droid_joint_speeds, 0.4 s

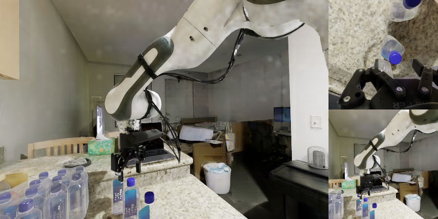R joints 11 8 -5 -120 1 129 -2, 567 60 190, 1 0 -100, -14 99 0, 78. Camera 111 324 434, 71 -70 1, -70 -71 -2

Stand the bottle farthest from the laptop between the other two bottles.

[0.00, -0.15, 0.00, 0.19, -0.02, -0.33, 0.00, 0.00]
